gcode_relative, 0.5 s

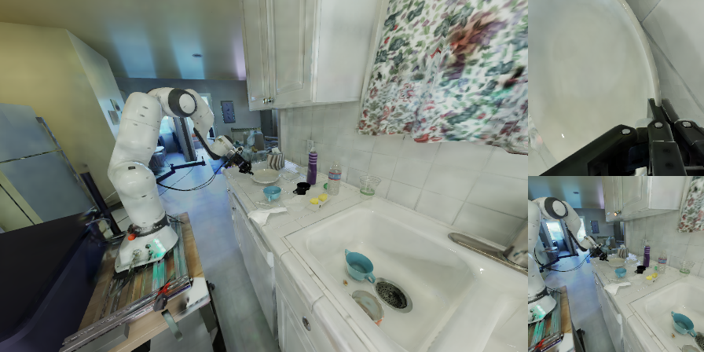R 596 215 257, 44 -51 -74, -45 58 -68, 3. Camera 154 -693 656, 47 79 -39, 84 -54 -6

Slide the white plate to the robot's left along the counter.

G91 G1 X-30.0 Y112.1 Z-1.6 A0.5 B0.3 C9.6 S0.0
